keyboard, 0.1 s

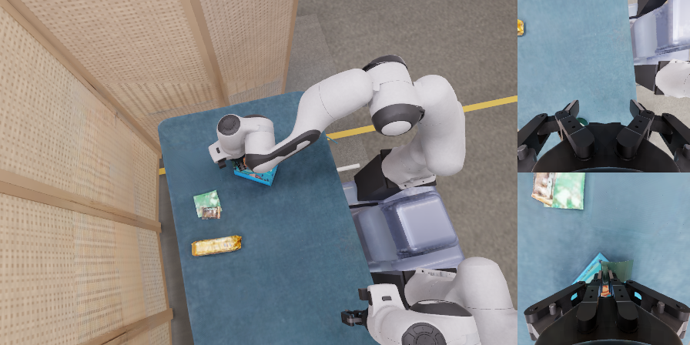R -80 1146 383, 2 100 -2, -41 3 91, 9. L 294 922 -136, 0 100 1, 100 0 6, 85. Camera 1234, 0 96 28, 100 0 0

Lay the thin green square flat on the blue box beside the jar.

R> d2 f2 s5 x9
